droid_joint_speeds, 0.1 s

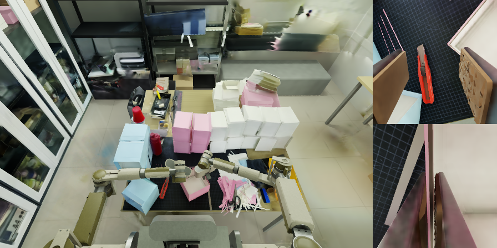R joints -22 79 -73 -109 -80 37, 509 -130 78, 0 1 -100, -45 89 1, 3. L joints 14 87 -89 -57 93 -63, 488 49 205, 32 9 -94, -36 -91 -21, 42. Camera -59 -9 1301, 65 0 -76, 0 -100 0

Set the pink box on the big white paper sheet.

[0.33, -0.37, -0.21, 0.27, -0.11, 0.01, 0.99, 0.00, 0.00, 0.00, 0.00, 0.00, 0.00, 0.50]
